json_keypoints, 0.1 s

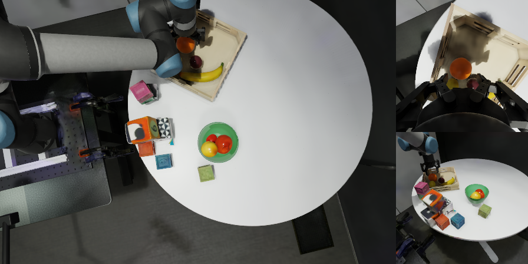R 616 218 87, -1 0 -100, 95 -31 0, 77. Camera 562 -201 990, 2 8 -100, 97 -22 0
{"arm": {"points": [616.4, 218.7, 207.5, 569.6, 233.1, 87.7, 661.6, 203.4, 87.3]}}

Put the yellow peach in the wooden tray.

{"arm": {"points": [617.5, 217.9, 213.4, 571.8, 232.5, 93.3, 663.6, 202.6, 93.6]}}
